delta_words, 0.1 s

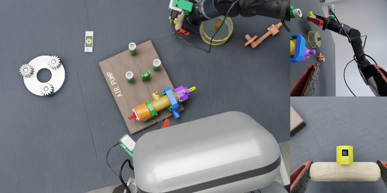R 115 979 422, -50 86 13, 27 1 96, 75. L 50 826 72, 35 4 94, 18 -98 -2, 61. Camera 1037, 0 98 17, 100 0 0

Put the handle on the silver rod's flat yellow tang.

R right 5 up 53 away 6 tipaway 1 cw 1 close 41 L tipaway 0 open 1
